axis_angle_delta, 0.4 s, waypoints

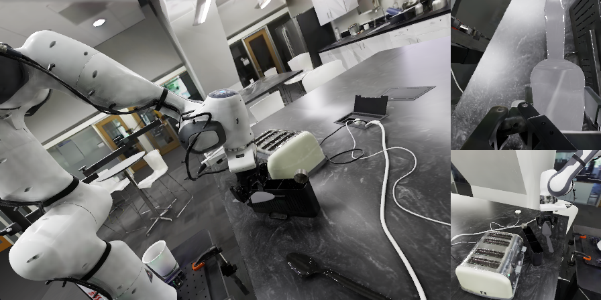R 409 55 143, -13 25 -96, 92 38 -3, 57. Camera 326 -534 512, 12 95 -30, 84 -26 -48

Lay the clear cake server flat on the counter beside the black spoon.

position: -2.5 -1.4 -7.8; rotation: 0.91 0.15 -0.38 11.7; gripper: 1.7
